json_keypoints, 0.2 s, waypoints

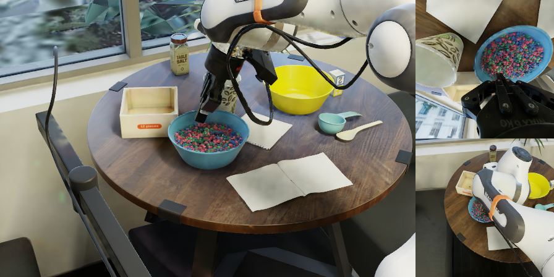R 639 174 86, 8 34 -94, -96 28 2, 4. Camera -415 506 759, 79 -26 -55, -31 -95 0
{"arm": {"points": [629.4, 133.0, 198.2, 650.8, 170.9, 85.7, 627.4, 177.8, 86.2]}}

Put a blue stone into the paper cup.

{"arm": {"points": [633.0, 125.2, 223.4, 658.9, 158.4, 110.6, 640.7, 166.8, 110.7]}}
